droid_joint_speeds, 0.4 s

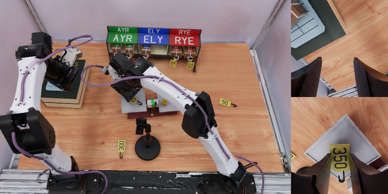R joints 50 136 134 -66 -2 -3, 331 95 121, 23 30 -92, 81 -58 1, 31. L joints 9 94 92 -71 12 41, 330 350 203, 32 -17 -93, -54 -84 -4, 52. Camera -164 16 965, 50 1 -86, 2 -100 0

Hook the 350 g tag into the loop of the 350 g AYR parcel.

[0.00, 0.00, -0.02, 0.00, 0.00, 0.00, 0.80, 0.00, 0.00, 0.00, 0.00, 0.01, 0.00, 0.42]
